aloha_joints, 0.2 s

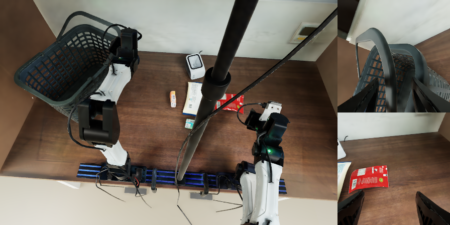R joints -14 26 23 -22 -2 1, 246 -306 198, 88 -20 -42, -22 -97 -1, 65. L joints -4 91 76 -10 -36 40, 474 314 305, 77 53 -35, 9 -63 -77, 44. Camera -191 47 913, 50 3 -87, 7 -100 1
[-0.072, 1.583, 1.325, -0.178, -0.627, 0.705, 0.46, -0.253, 0.445, 0.396, -0.389, -0.027, 0.022, 0.68]

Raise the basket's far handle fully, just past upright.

[-0.052, 1.558, 1.355, -0.194, -0.613, 0.569, 0.42, -0.253, 0.445, 0.396, -0.389, -0.027, 0.022, 0.68]
